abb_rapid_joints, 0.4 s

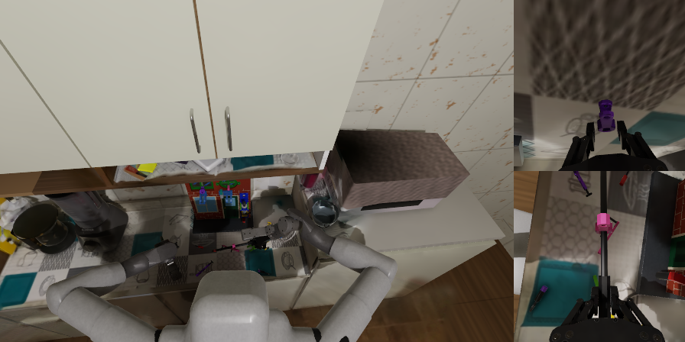R joints 80 47 -94 -100 28 23 46, 419 -42 133, 10 54 -84, 94 21 25, 15. L joints -82 66 117 -105 46 2 -54, 438 355 16, 41 21 -89, -47 88 0, 30. Camera -78 -32 1231, 63 -2 -77, -1 -100 2
T_ROB_R: MoveAbsJ [80.1,46.5,-94.1,-100.0,27.9,22.6,46.2], vmax, fine, tool0;
T_ROB_R: g_MoveTo 14.9;
T_ROB_L: MoveAbsJ [-81.6,66.3,116.7,-105.2,45.8,1.5,-54.3], vmax, fine, tool0;
T_ROB_L: g_MoveTo 30.5;

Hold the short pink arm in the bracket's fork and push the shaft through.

T_ROB_R: g_MoveTo 0.0;
T_ROB_L: MoveAbsJ [-82.7,67.7,116.4,-107.7,45.7,1.4,-56.1], vmax, fine, tool0;
T_ROB_L: g_MoveTo 30.7;
